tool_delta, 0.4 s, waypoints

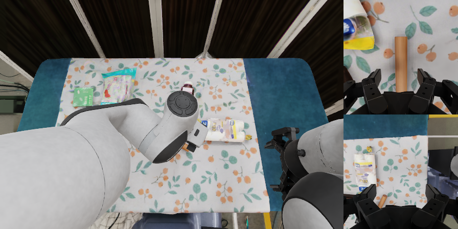R 247 436 36, 0 100 -2, -6 -2 -100, 85. L 25 675 162, 0 100 0, -49 0 -87, 64. Camera 739, 1 93 36, 100 -1 0

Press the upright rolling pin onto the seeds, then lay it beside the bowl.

L501502543499501499501
